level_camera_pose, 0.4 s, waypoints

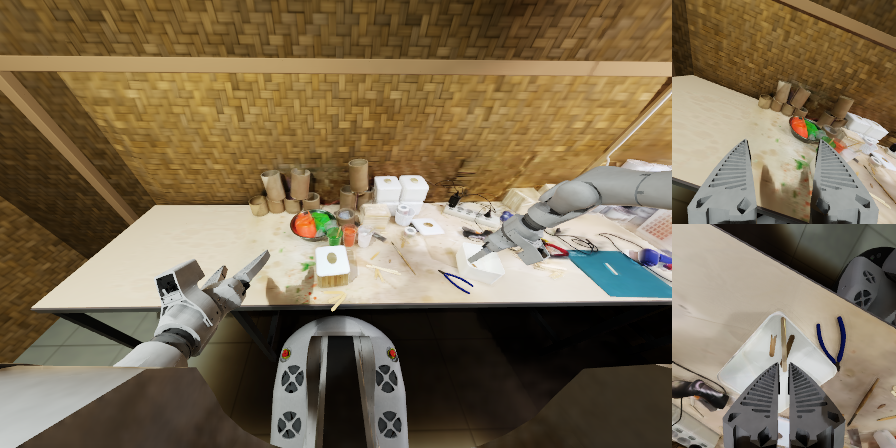R 544 586 464, -11 97 23, -90 0 -44, 16. L -243 416 317, -2 39 92, 94 -32 15, 119. Base. Camera 637, 0 66 75, 100 -1 0
R636646366489597523410500456016 L439604329498539592594468515119 B500500500

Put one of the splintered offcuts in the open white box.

R635647366488597523410499457017
